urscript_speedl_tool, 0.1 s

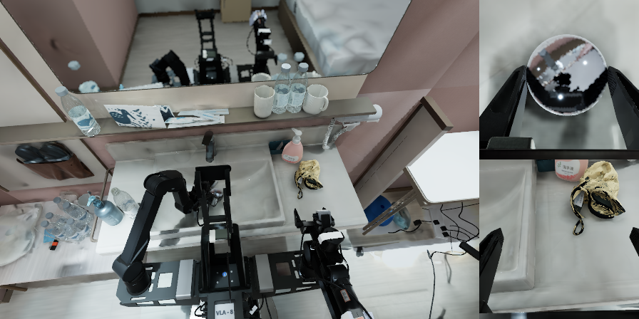R 266 855 352, -8 30 95, 100 5 6, 105. L -127 1077 535, 39 72 57, 83 0 -56, 66. Camera 1055, 0 82 57, 100 0 0

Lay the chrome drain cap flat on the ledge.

speedl(in_tool([0.000, 0.000, 0.000, 0.00, 0.00, 0.00]), a=5) # right
rq_move(1) # right
speedl(in_tool([0.050, -0.135, -0.149, 0.01, -0.02, -0.07]), a=5) # left
rq_move(195) # left
